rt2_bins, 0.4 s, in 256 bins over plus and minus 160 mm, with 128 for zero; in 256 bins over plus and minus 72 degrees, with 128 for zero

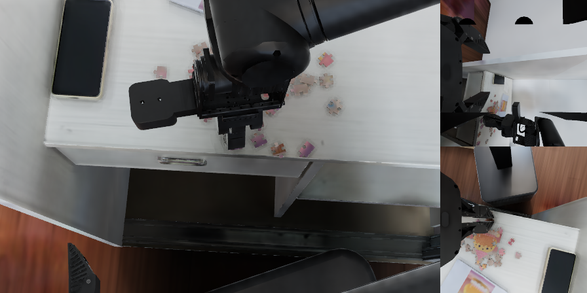R 357 -51 15, -1 1 -100, 99 -14 -1, 9. L 267 234 157, 95 -15 -26, -16 -99 -2, 108. Camera 149 33 797, 24 -7 -97, -30 -95 0

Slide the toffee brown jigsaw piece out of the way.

0 134 126 128 128 128 128 235 128 128 128 128 128 128 0
